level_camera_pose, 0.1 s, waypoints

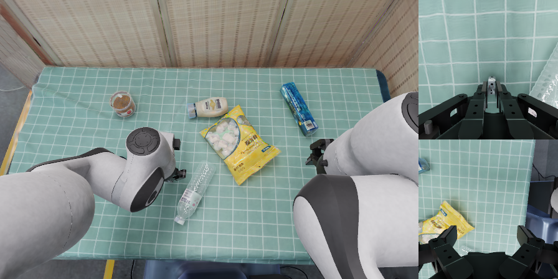R 220 550 117, 0 100 1, 3 1 -100, 85. L -144 809 191, 0 100 0, 100 0 -8, 11. Camera 860, -1 93 37, 100 2 0
R555638279500600501503501400085 L464702298500600500600500492011

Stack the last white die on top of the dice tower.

L464703299499600500600500492000
